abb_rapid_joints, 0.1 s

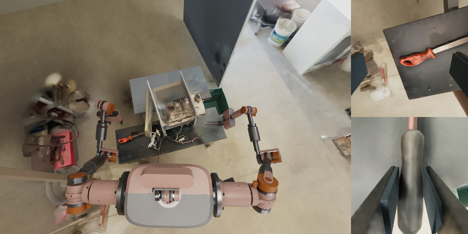R joints 136 -61 -119 -55 60 89 -83, 513 -374 33, 1 35 -94, 100 -4 0, 20. L joints -114 -84 102 -109 -14 131 -18, 450 423 199, -1 0 -100, 0 -100 0, 78. Camera 18 -32 1353, 38 2 -92, 1 -100 -1
T_ROB_R: MoveAbsJ [135.6,-60.9,-119.3,-55.1,60.2,89.3,-83.4], vmax, fine, tool0;
T_ROB_R: g_MoveTo 19.6;
T_ROB_L: MoveAbsJ [-113.6,-84.1,102.1,-109.0,-13.6,131.0,-18.1], vmax, fine, tool0;
T_ROB_L: g_MoveTo 77.9;

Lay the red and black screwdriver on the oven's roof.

T_ROB_R: MoveAbsJ [133.6,-58.4,-117.0,-64.8,61.0,93.5,-75.2], vmax, fine, tool0;
T_ROB_R: g_MoveTo 7.3;
